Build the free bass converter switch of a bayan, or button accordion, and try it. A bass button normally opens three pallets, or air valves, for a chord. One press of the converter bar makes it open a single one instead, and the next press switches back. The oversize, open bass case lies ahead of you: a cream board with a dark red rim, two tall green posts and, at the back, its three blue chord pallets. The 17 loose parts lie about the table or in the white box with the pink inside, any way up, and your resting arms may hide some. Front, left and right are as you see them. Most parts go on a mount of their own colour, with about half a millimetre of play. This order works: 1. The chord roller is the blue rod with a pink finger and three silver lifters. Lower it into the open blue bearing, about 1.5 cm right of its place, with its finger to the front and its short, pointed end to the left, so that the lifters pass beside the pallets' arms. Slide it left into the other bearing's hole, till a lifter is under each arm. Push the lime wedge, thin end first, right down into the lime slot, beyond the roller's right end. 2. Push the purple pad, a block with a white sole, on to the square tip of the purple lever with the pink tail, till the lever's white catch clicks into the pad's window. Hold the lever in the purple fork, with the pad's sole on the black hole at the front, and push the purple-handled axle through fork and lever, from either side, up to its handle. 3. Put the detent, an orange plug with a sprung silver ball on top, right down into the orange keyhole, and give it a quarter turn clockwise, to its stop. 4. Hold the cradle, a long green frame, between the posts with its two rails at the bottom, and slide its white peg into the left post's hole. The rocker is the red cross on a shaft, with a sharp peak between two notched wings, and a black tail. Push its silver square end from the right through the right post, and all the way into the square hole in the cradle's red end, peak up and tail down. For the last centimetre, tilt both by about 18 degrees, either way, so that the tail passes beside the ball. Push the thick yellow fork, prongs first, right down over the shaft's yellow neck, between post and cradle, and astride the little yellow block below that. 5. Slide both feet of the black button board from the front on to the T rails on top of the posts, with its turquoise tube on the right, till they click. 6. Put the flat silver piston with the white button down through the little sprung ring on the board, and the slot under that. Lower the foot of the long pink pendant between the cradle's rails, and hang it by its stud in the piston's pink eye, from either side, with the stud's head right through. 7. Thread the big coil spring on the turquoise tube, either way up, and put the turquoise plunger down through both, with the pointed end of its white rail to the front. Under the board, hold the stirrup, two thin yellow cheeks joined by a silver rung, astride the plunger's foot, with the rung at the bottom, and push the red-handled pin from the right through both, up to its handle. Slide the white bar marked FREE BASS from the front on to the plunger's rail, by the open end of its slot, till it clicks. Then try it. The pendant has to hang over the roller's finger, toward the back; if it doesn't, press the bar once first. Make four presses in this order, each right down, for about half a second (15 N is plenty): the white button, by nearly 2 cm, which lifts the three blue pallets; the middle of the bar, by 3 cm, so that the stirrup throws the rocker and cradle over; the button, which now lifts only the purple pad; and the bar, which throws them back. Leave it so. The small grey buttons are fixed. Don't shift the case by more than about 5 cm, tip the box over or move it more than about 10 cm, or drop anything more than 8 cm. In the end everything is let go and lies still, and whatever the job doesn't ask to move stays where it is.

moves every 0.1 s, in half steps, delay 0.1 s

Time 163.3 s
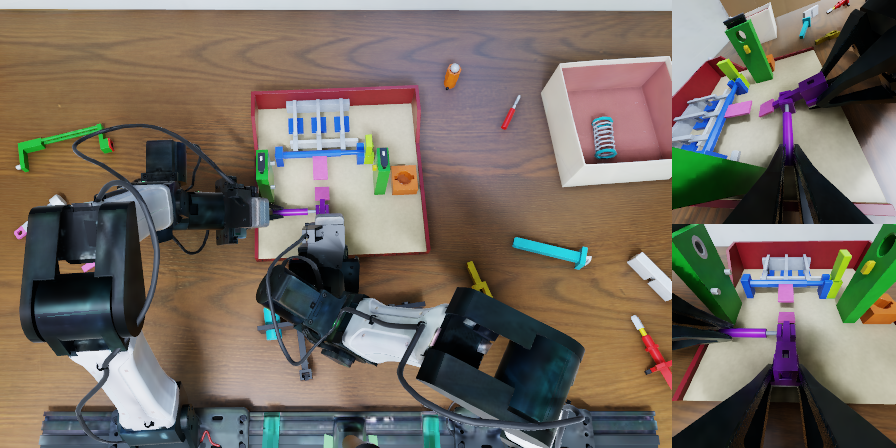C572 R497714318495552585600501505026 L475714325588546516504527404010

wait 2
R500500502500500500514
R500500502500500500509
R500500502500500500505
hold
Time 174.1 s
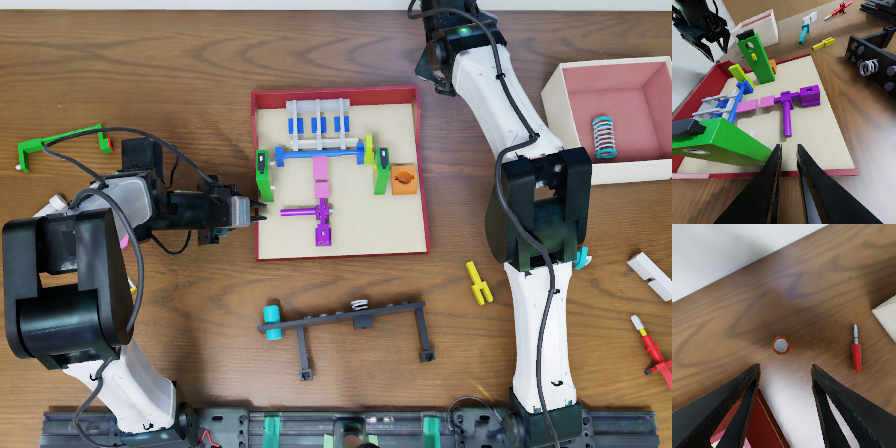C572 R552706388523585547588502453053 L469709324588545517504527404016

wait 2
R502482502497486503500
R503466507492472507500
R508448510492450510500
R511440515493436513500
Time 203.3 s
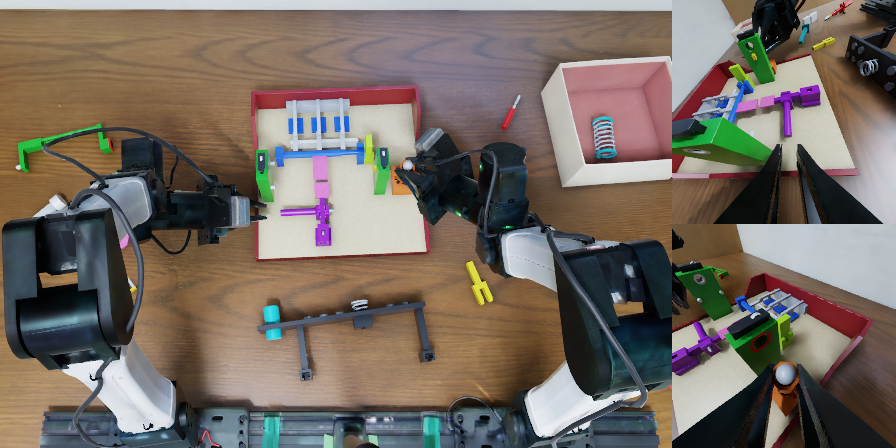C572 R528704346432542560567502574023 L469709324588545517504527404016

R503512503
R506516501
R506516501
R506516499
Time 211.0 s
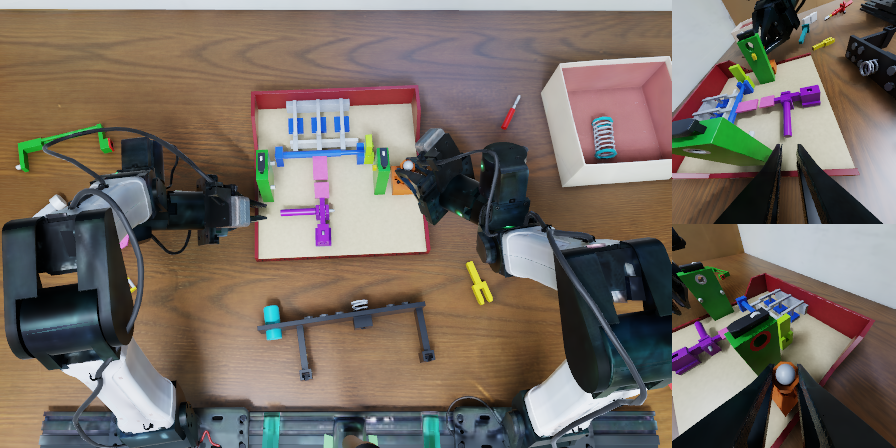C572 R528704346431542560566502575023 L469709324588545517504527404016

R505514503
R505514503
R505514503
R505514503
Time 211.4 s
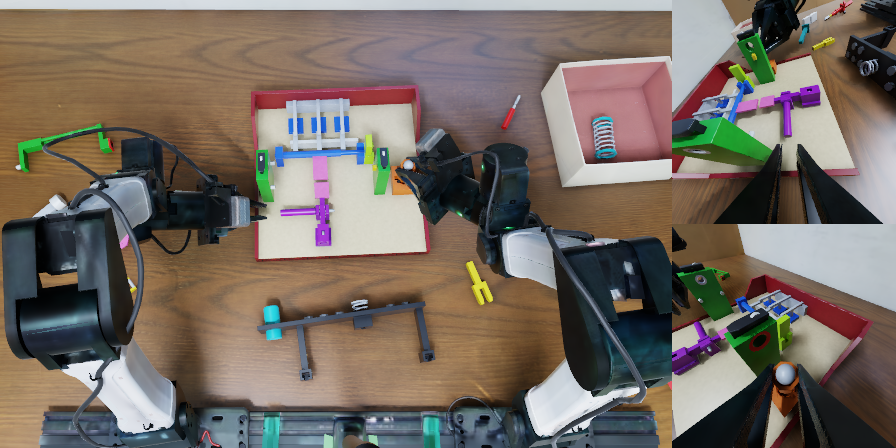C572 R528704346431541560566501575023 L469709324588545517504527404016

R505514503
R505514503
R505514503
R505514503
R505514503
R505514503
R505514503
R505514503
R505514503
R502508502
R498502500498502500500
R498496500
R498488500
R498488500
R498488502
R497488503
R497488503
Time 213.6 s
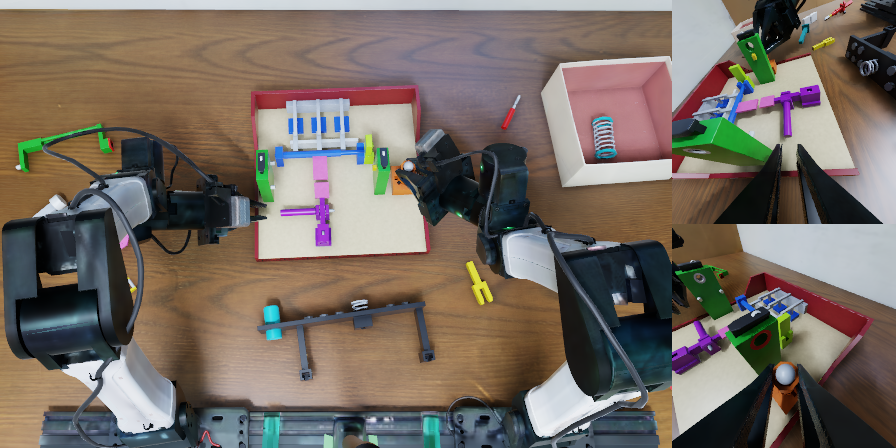C572 R528704346432542560567501574023 L469709324588545517504527404016

R497488503
R497488503
R497490503
R499492504
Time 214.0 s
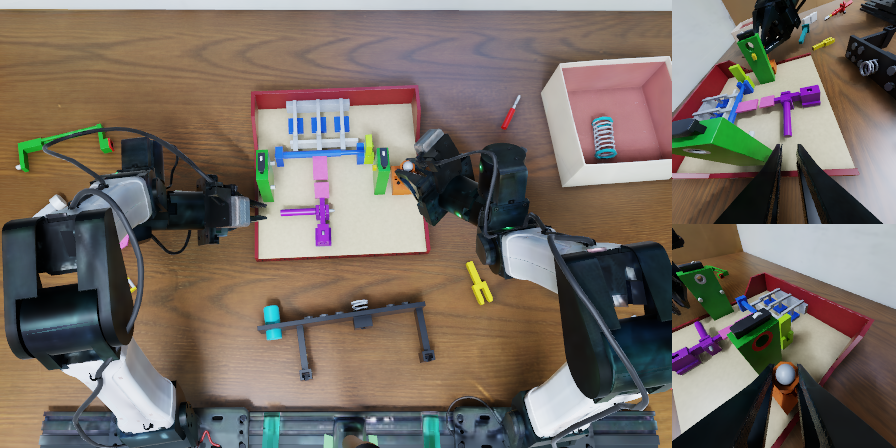C572 R528704346432543560567502574023 L469709324588545517504527404016

R501492504
R503494507
R503494507
R503494507
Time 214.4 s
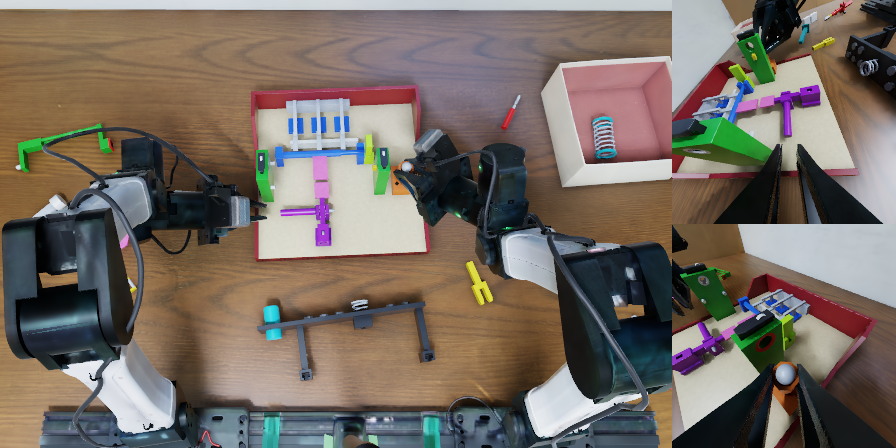C572 R527703345431542559566502575023 L469709324588545517504527404016

R503494505
R503496505
R503496505
R503496503
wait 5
R505504503
R509506504502502498500
R509506504
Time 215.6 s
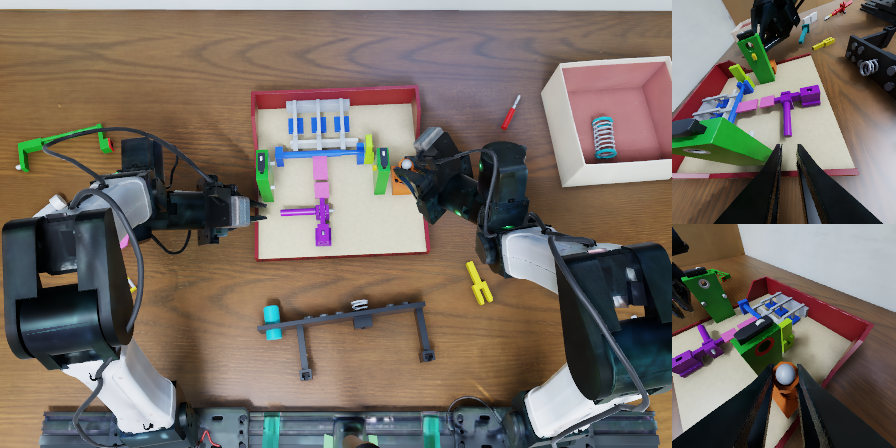C572 R527702346431541560566501575023 L469709324588545517504527404016

R510510500
R511514498
R511514498
R511514498
R509514498
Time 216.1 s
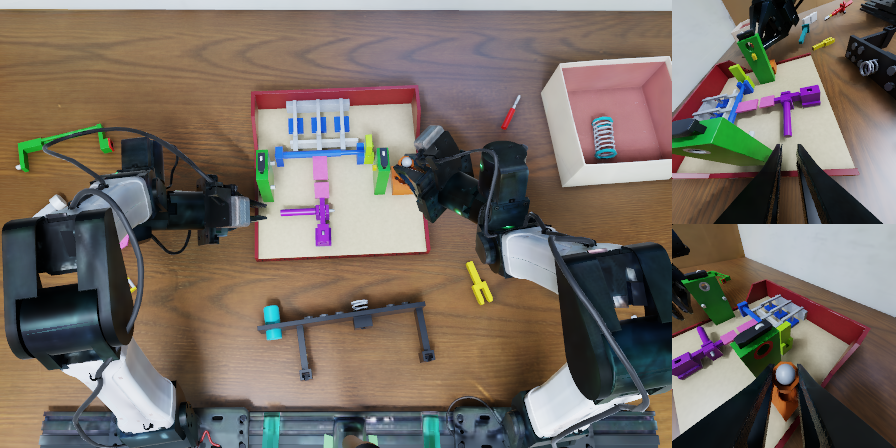C572 R527702347431540561567501575023 L469709324588545517504527404016

R507514497
R505514497
R503514497
R501514496
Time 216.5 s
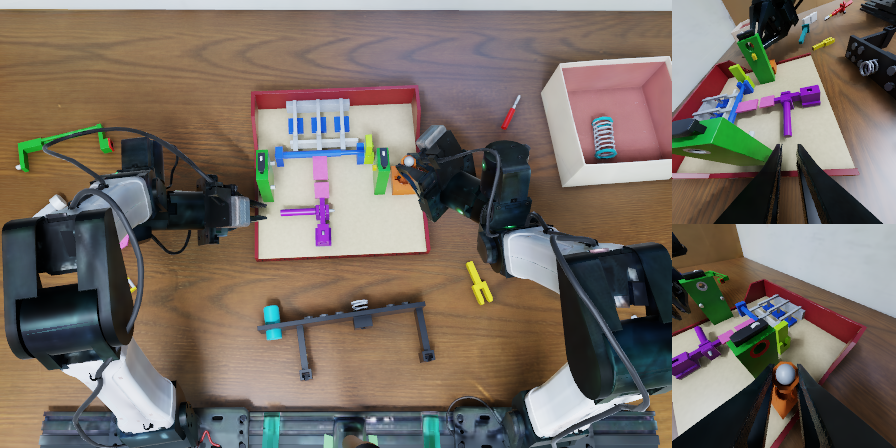C572 R528702347432540561567500574023 L469709324588545517504527404016

R501514496
R501514496
R501512496
R501508496
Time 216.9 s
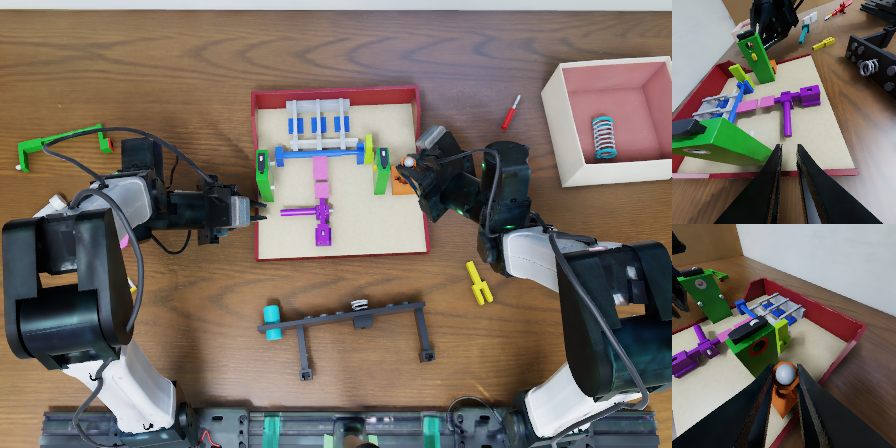C572 R528702347432540561567500574023 L469709324588545517504527404016

R501506496
R501504496
hold
hold
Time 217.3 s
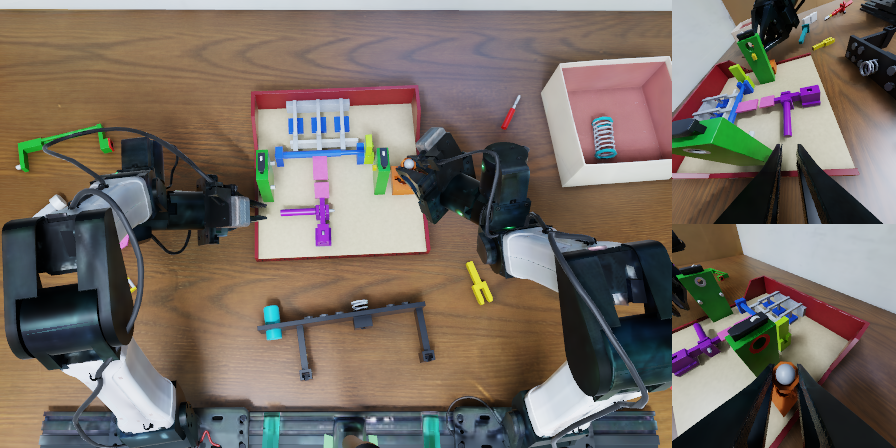C572 R528703346432541561567501574023 L469709324588545517504527404016

hold
R495502497
R489502495498498500500
R489502495
R491500496
R493500496
R493500496
R493500496
R493502496
R492500498
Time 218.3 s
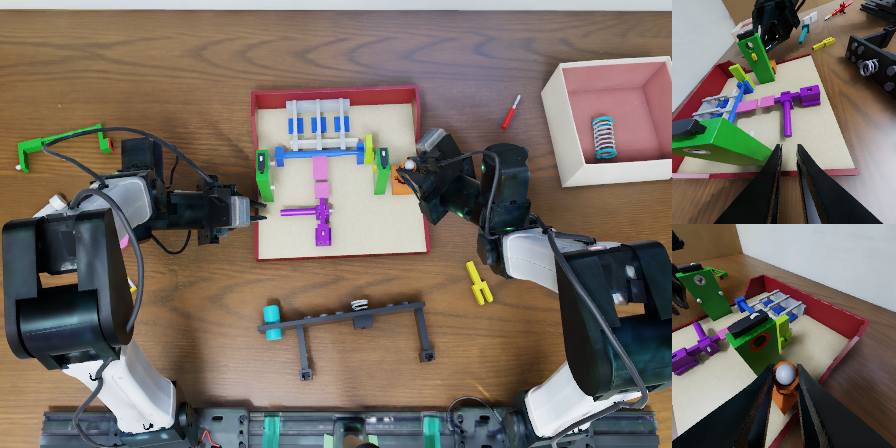C572 R529704346432541561567501574023 L469709324588545517504527404016

R494498499
R496498499
R498498502
R498498502
hold
hold
R498498502
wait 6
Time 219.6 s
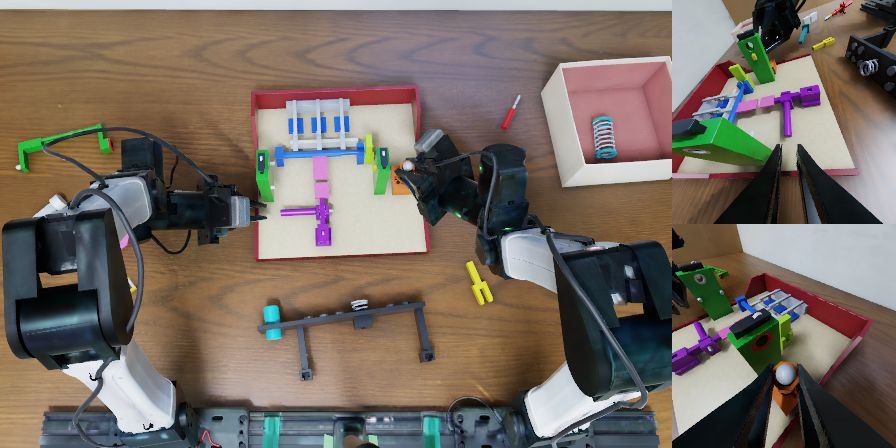C572 R528704346432542561567501574023 L469709324588545517504527404016

R498500502
R498502502
R498506502
R498510502
R500512502
R500516500
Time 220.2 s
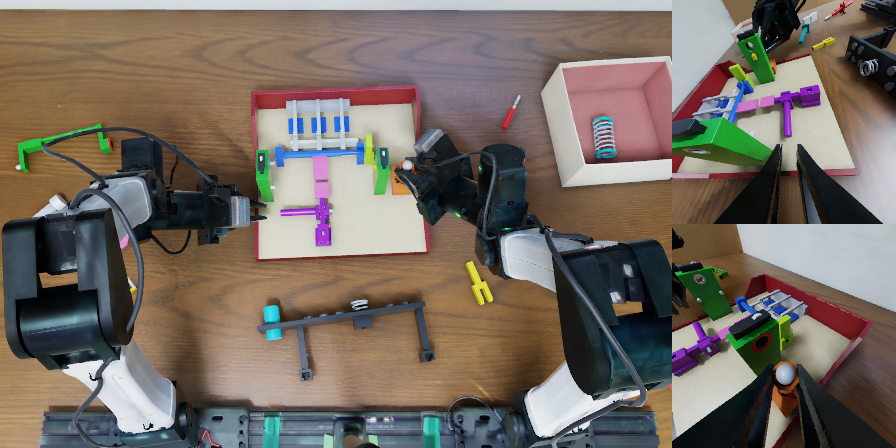C572 R528704346432541561567500574023 L469709324588545517504527404016

R500516498
R500516498
R503516497
R503516497
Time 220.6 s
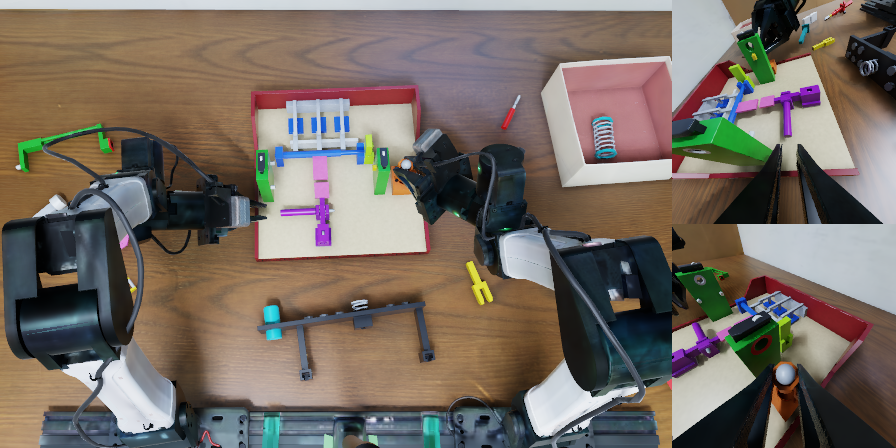C572 R527704347432540561567500575023 L469709324588545517504527404016

R503516497
R503516497
R503516497
R505516495
R505516495
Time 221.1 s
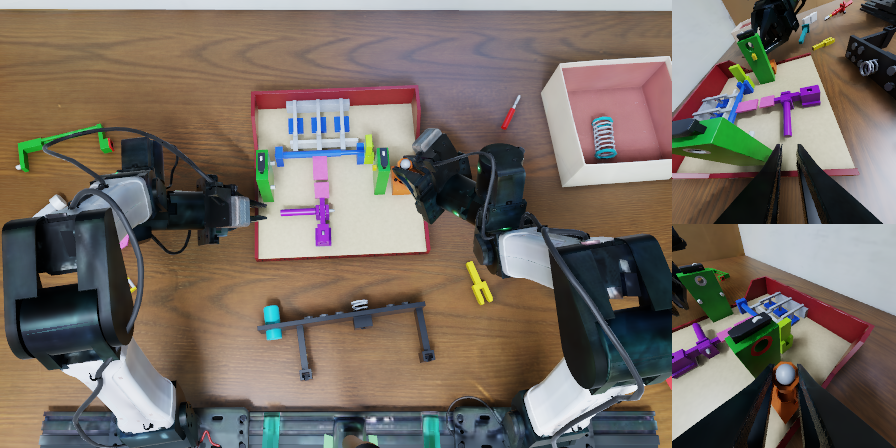C572 R527704347431540561566500575023 L469709324588545517504527404016

R505516495
R505516495
R505514495
R505514495494502499500
R509508498494504499500
R511502498494504499500
R510492502
R510486502
R508486500
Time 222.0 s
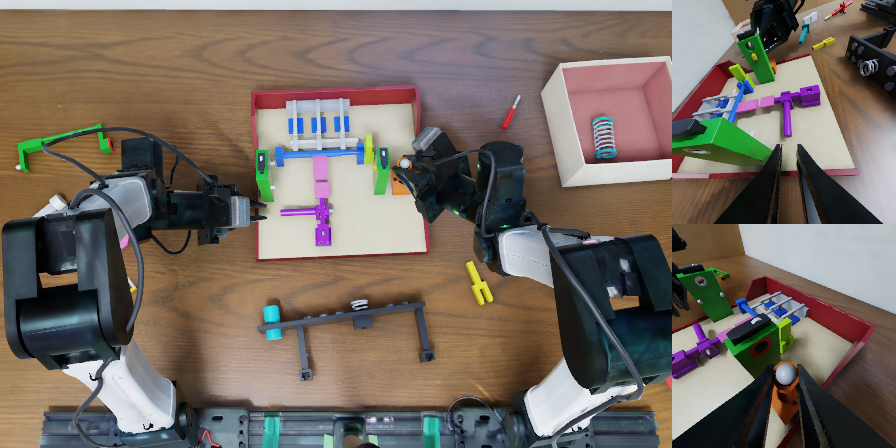C572 R527704347431541560566501575023 L469709324588545517504527404016

R508486500
R508486500
R508486500
R508486500
R508488500
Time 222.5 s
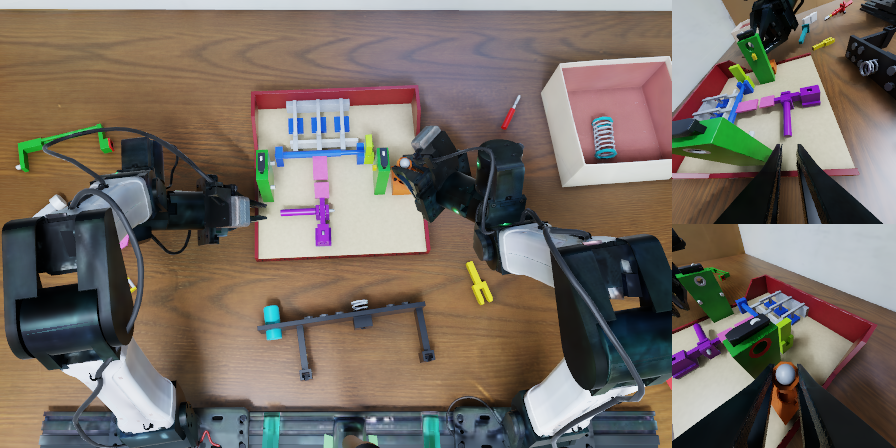C572 R527704347431542560566501575023 L469709324588545517504527404016

R506488499
R506488499
R504490499
R504490501
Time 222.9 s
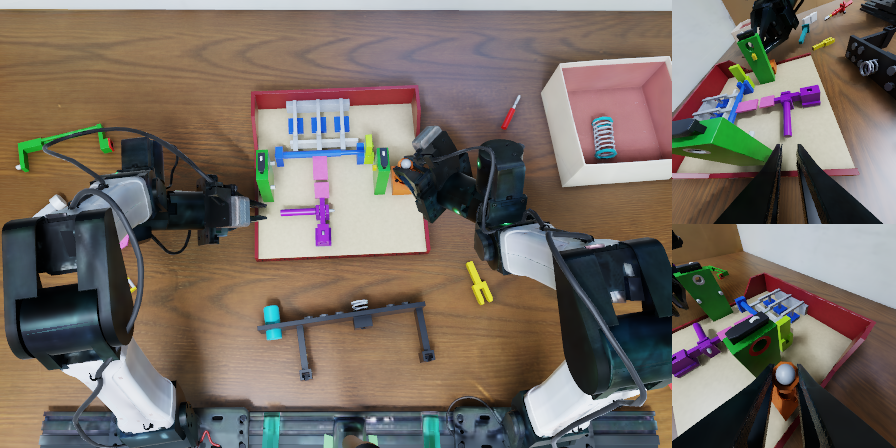C572 R527704347432543560567502574023 L469709324588545517504527404016

R502490502
R502490502
R502490502
R499490504
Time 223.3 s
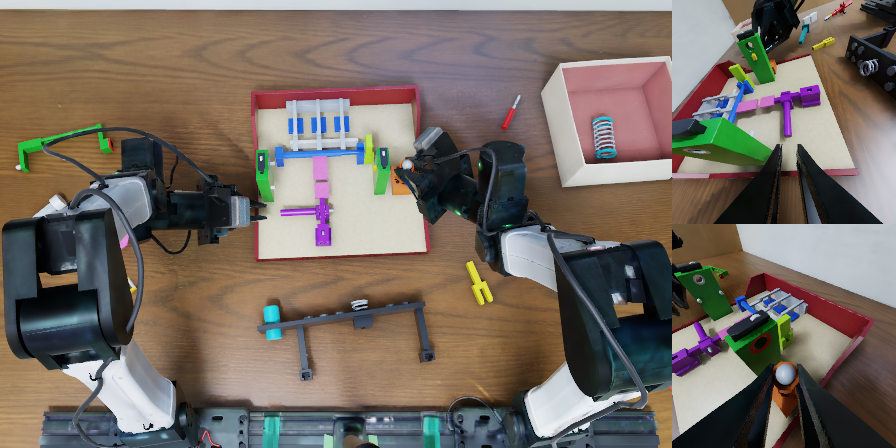C572 R528704346432543560567502574023 L469709324588545517504527404016

R499492504
R499492504
R499492504
R499492504
R499494504
R499496504
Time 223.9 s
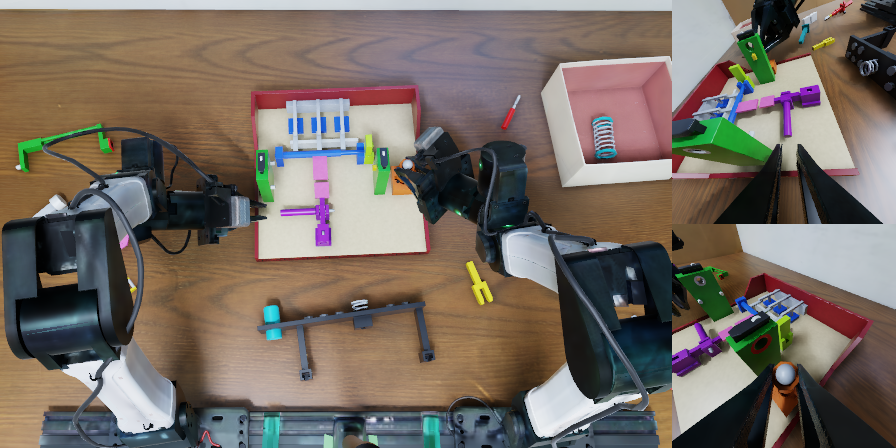C572 R528703346432543560567502574023 L469709324588545517504527404016

R499496504
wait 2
R500500502
R498504502502500502500
R498504500
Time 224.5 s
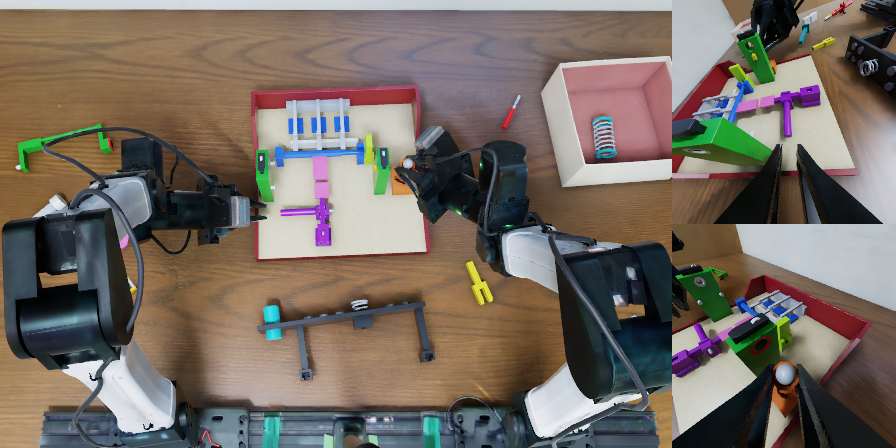C572 R528703347432542561567501574023 L469709324588545517504527404016

R499512496
R499516494
R499516494
R499518494
R499516494
R499516494
R499516494
R499516494
R499514494
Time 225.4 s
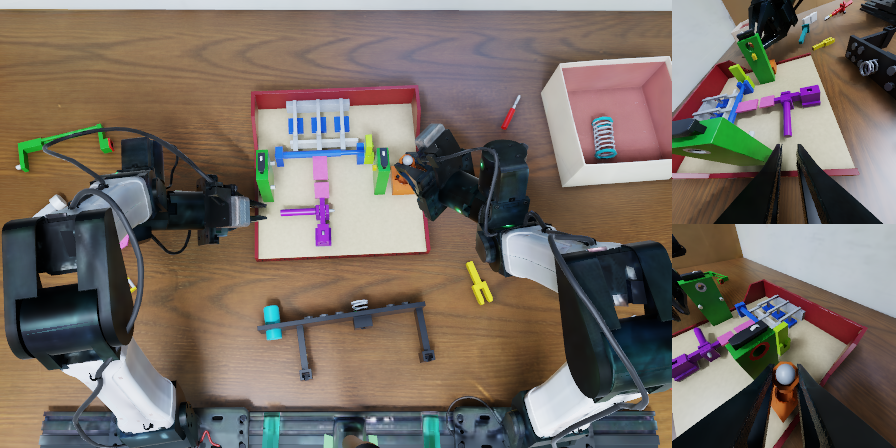C572 R528702347432540561567501574023 L469709324588545517504527404016

R501510496
R500506498
hold
hold
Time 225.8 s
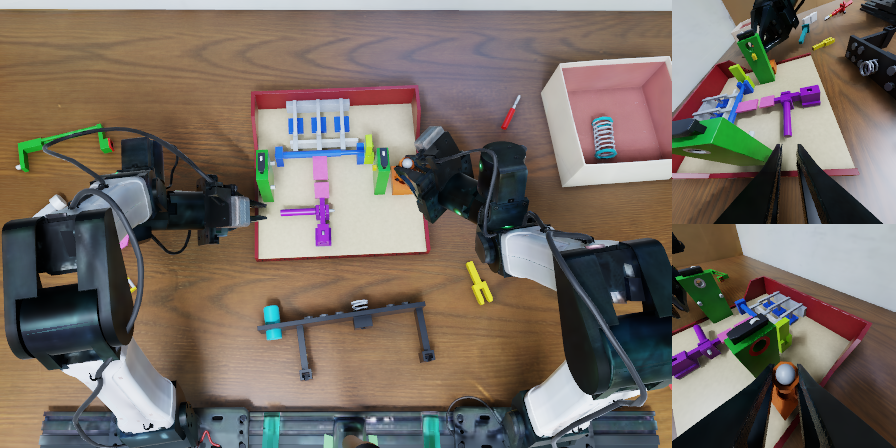C572 R528703347432541561567502574023 L469709324588545517504527404016

hold
hold
hold
R500502498
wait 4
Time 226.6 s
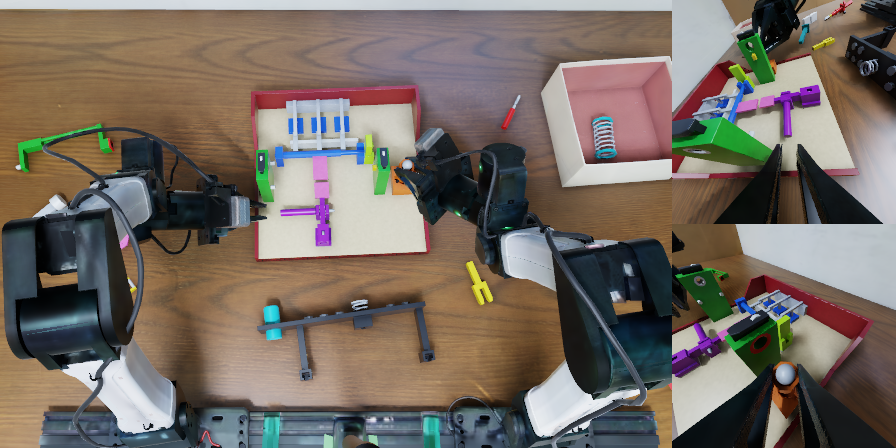C572 R528704346432541561567502574023 L469709324588545517504527404016

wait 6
R498502500
R494504501500498498500
R496508499
R496508499
R496512499
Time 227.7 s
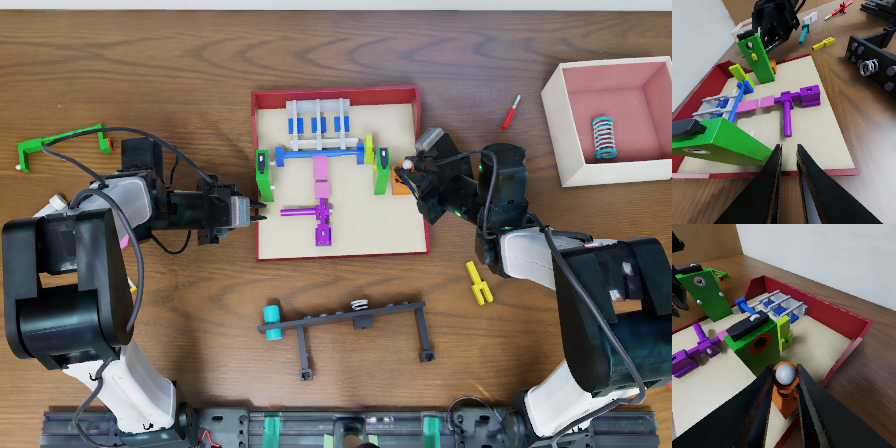C572 R528704346432541561567502574023 L469709324588545517504527404016

R496516499
R497516497
R499516496
R499516496
